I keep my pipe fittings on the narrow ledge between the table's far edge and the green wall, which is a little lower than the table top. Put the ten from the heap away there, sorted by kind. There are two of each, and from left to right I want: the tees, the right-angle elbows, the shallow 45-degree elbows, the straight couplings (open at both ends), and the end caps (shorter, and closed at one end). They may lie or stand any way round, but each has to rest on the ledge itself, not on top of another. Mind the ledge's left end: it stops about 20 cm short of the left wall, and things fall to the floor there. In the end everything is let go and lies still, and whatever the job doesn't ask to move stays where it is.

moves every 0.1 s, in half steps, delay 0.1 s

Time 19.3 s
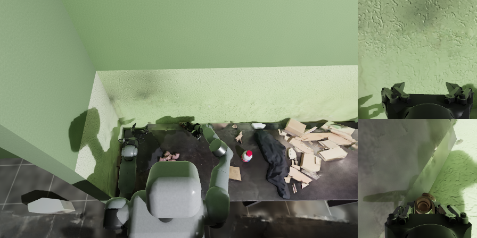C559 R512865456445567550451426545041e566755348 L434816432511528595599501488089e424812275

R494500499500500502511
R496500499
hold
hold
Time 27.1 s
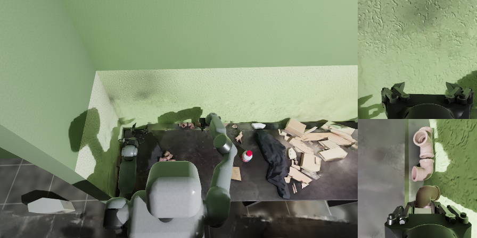C559 R550866456481591536498463593035e570746350 L434816432511528595599501488089e424812275

R494512501500500500514
R496504501500500500514
R496500501500500502511
hold
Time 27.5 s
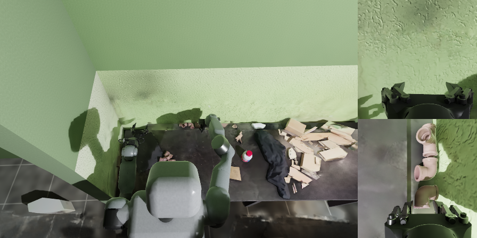C559 R550867456481591536499463593047e568749350 L434816432511528595599501488089e424812275

hold
hold
hold
R503486494
R506472487
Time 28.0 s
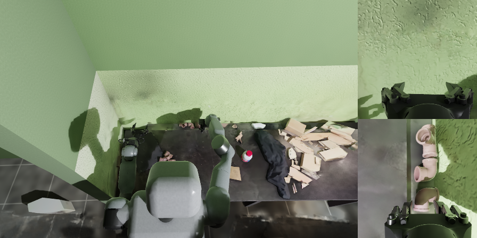C559 R549867455481591535499464593047e571746349 L434816432511528595599501488089e424812275

R515432478500508500500
R520404465498514502500
R478414436495526509500
R440440411492538513500
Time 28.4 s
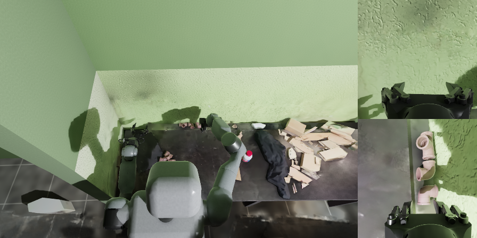C559 R549852445485592536516466593047e584732346 L434816432511528595599501488089e424812275

R397470390490534515500
R393482393490534513500
R391490391490534513500
R389492393492534513500
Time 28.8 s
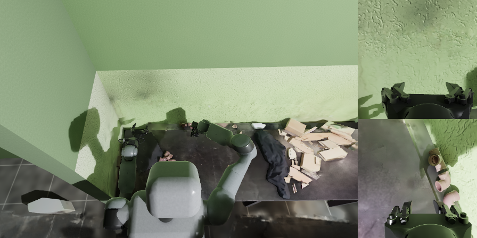C559 R532849426486593534541474587047e591727343 L434816432511528595599501488089e424812275

R391496389490534513500e489498507
R391498387488532514500e470482520
R397492392491530507500
R393492393491532509500
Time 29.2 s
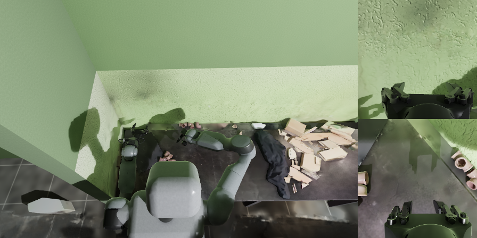C559 R512848405488594532566484574047e588728344 L434816432511528595599501488089e424812275

R388498385489532511500e451510527
R389498389489532511500e434498533
R407494405491526507500
R419494420493522507500
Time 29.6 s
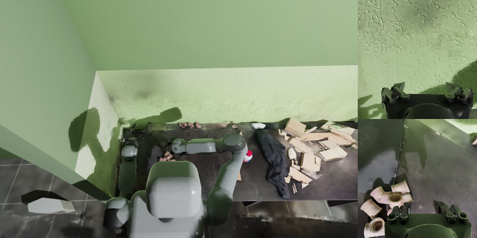C559 R492847384488595528584495555047e580731348 L434816432511528595599501488089e424812275

R444498445495514505500
R463500460496506502500
R484500484
R493500491
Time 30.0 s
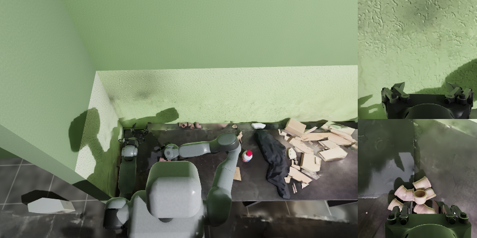C559 R484847376488596526588498548047e574734350 L434816432511528595599501488089e424812275

Re496490502
hold
hold
hold
